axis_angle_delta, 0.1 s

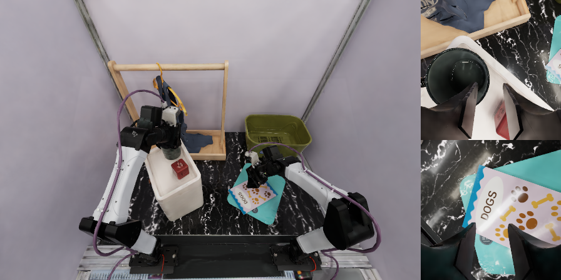R 286 -144 125, 23 56 -79, 70 -66 -26, 43. L 358 205 359, 71 -31 -64, -36 -93 5, 34. Camera -115 55 869, 69 0 -73, -1 -100 -1

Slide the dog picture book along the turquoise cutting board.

right position: 1.5 0.2 -1.0; rotation: -0.47 -0.24 0.85 21.3; gripper: 3.1
left position: -0.5 0.7 0.6; rotation: 0.99 -0.16 0.02 2.6; gripper: 3.4
